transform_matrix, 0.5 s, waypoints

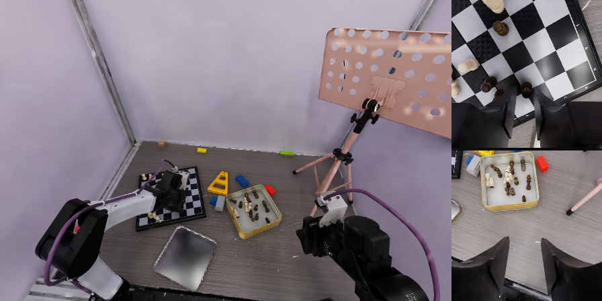R 183 -239 266, 80 29 -52, 34 -94 0, 45. L 342 196 42, 54 -10 -83, -17 -99 1, 24. Camera -89 -22 828, 71 5 -71, 9 -100 3
right matrix: 0.491 0.344 0.801 0.183 0.178 -0.939 0.294 -0.239 0.853 -0.002 -0.522 0.266; gripper: 0.045
left matrix: 0.823 -0.170 0.542 0.342 -0.139 -0.985 -0.098 0.196 0.551 0.005 -0.835 0.042; gripper: 0.024

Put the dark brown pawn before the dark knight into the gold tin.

right matrix: 0.492 0.343 0.800 0.183 0.178 -0.939 0.293 -0.239 0.852 -0.001 -0.523 0.266
left matrix: 0.822 -0.173 0.543 0.342 -0.143 -0.985 -0.098 0.196 0.551 0.003 -0.834 0.042; gripper: 0.002
